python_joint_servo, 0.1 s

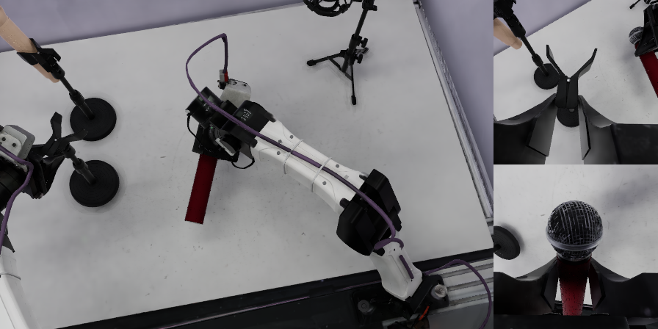R joints 41 126 118 -59 7 63, 379 34 132, 38 18 -91, -33 -89 -31, 39. L joints 21 81 75 -32 56 33, 378 314 282, 72 -61 -35, -65 -76 -2, 26. Camera 13 27 1137, 30 -6 -95, -20 -98 0
right.servo_j([0.707, 2.194, 2.051, -1.027, 0.115, 1.091])
right.gripper.move(0.039)
left.servo_j([0.367, 1.409, 1.300, -0.551, 0.978, 0.579])
left.gripper.move(0.026)

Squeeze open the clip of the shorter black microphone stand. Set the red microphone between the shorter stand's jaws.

right.servo_j([0.722, 2.168, 2.107, -0.791, 0.055, 0.820])
right.gripper.move(0.000)
left.servo_j([0.374, 1.384, 1.214, -0.436, 1.070, 0.609])
left.gripper.move(0.000)
